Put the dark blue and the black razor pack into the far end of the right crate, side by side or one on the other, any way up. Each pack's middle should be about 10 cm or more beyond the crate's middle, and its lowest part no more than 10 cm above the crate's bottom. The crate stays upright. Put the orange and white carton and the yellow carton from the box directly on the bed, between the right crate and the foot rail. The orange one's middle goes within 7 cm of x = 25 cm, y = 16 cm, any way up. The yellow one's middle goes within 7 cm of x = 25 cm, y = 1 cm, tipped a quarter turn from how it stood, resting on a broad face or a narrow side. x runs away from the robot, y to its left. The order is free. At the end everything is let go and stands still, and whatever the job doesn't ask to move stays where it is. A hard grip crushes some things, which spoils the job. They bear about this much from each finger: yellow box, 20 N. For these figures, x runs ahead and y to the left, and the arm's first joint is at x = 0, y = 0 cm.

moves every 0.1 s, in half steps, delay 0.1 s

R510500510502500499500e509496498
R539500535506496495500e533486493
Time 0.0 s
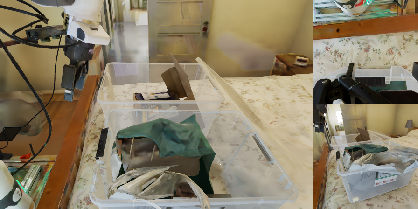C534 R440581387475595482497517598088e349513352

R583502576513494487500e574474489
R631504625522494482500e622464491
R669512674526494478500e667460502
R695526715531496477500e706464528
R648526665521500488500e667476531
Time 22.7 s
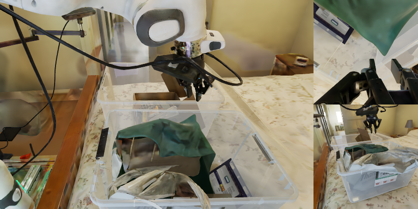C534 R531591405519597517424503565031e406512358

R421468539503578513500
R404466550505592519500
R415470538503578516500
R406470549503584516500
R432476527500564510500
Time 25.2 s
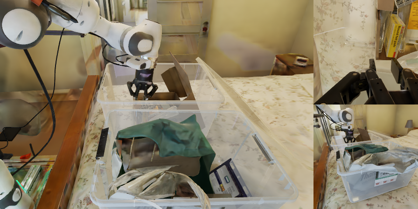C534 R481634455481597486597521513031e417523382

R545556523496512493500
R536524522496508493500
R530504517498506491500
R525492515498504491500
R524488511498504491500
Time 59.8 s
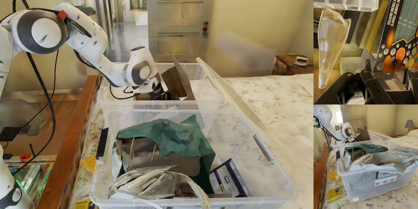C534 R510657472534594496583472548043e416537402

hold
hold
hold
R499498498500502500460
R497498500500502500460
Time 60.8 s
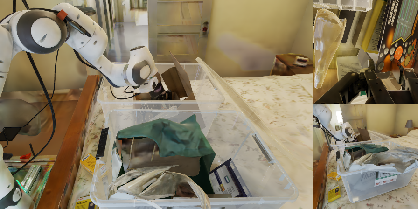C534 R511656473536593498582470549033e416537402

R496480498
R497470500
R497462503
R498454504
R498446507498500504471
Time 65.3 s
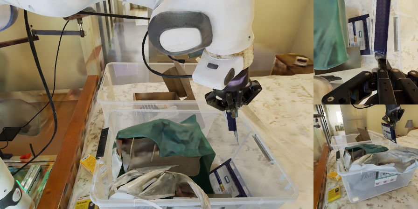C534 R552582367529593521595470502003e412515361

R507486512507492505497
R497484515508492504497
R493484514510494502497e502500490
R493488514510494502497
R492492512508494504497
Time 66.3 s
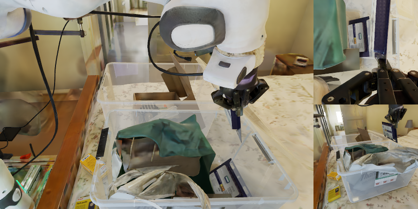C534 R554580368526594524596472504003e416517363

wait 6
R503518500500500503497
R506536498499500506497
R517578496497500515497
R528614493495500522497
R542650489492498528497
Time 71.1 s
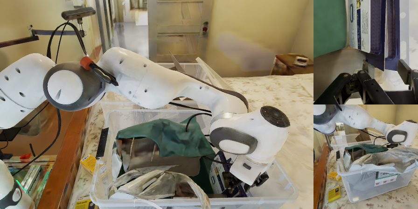C534 R569660365500599512600499506050e454561370

R487490506508498494500
R485488504506500495500
R487490506506500495500
R487492506506500495500
R483496504
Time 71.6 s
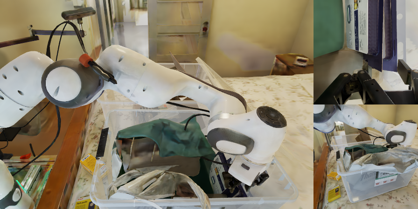C534 R569659366503599513600496506050e453559370

R480504498
R481510492
R487514490
R494512492
R501506494
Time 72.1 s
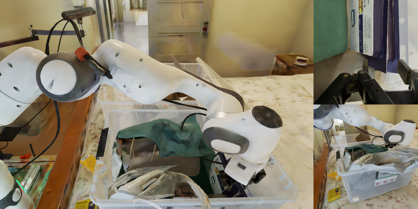C534 R567658367504599515600495506050e451555371

R504502499
R506498501
R506498501
R507498499
R506498498
R506498498
R504500499
R506500501
R503502500
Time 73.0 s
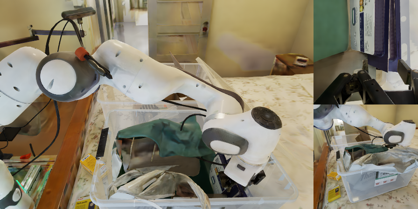C534 R567658366504599515600495506050e451555371

R503504500
R502504499
R502506499
R499488496
R499470493
R497428487
R490388482
R482348481
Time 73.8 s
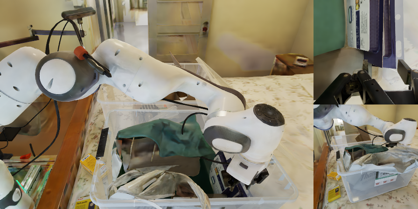C534 R569654365506599514600493506050e450554371

R474322480
R461310493500500497538
R453312505501502492538
R440324521500502487535
R426336532501504486526
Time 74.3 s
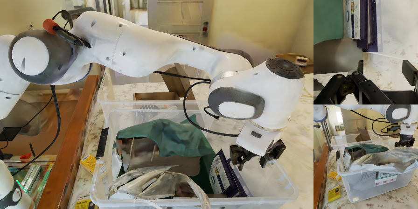C534 R570622362512598514599488506067e443542369

R423362532501502486516
R428384528503502485507
R438420519504502489500
R448448512502502493500
R458478503
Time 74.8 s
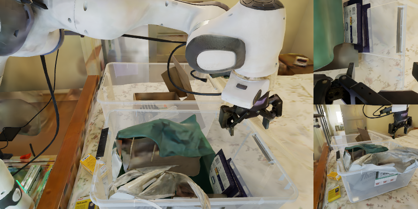C534 R563596368521597515597478505088e429527370

R469496497
R476506496
R481508495
R482506497
R482504497
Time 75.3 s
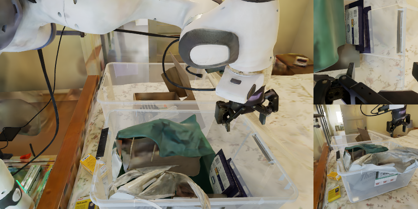C534 R560594368522596515597477505088e426524369

R482502500
R486500501
R490500500
R496500501
hold
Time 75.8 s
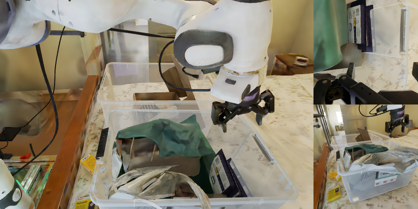C534 R558594368522596515597477505088e424522368

hold
R504502502
R506500501
R504500499
R505500496
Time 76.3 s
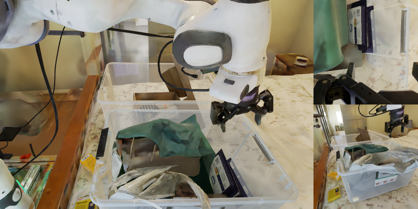C534 R558594369522596515597477505088e423522368

R505500496
R505500496
R505500496
R504500499
R504500499
R506500501
R506500501
R506498501e502500493
R504500499e501500494
hold
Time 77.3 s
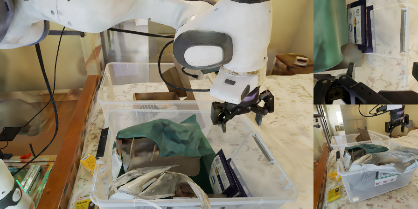C534 R558594368522596515597477505088e423522368

hold
hold
hold
hold
hold
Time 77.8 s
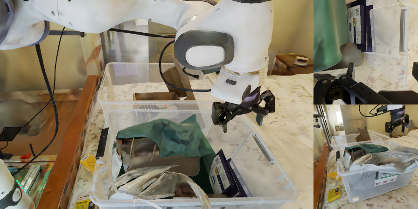C534 R558594368522596515597477505088e424522367

hold
hold
hold
hold
hold
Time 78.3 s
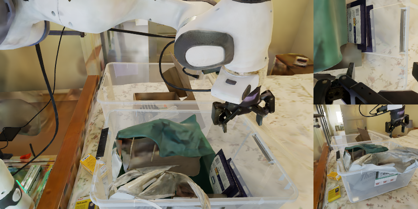C534 R558594368522596515597477505088e424522367

done
